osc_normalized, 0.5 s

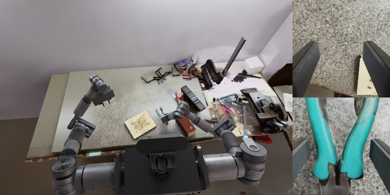R 445 -108 63, 39 18 -90, 41 -91 -1, 51. L 522 322 210, 0 -1 -100, 46 -89 1, 37. Camera -95 45 1246, 53 -2 -85, -7 -100 -2

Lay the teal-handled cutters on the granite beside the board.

[-0.063, 0.569, 0.377, 0.190, -0.203, 0.480, 0.24, 0.000, 0.000, 0.000, 0.000, 0.000, 0.000, 0.12]
